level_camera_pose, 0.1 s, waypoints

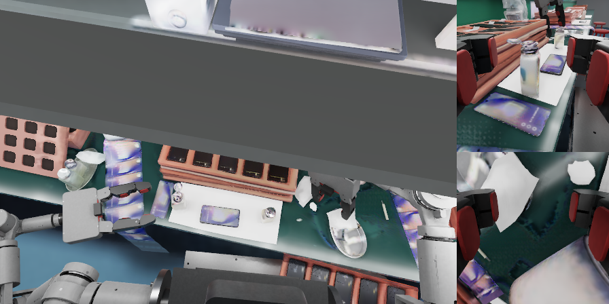R 443 1123 267, 28 92 -25, -67 38 63, 106. L -278 1025 253, 96 13 23, 23 6 -97, 106. Camera 1171, 1 91 41, 100 -2 0
R611781317528592475433538563106 L431756313596513523523506403106

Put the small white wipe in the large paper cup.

R611782317528593475432537563106 L430757313597514522522505402106
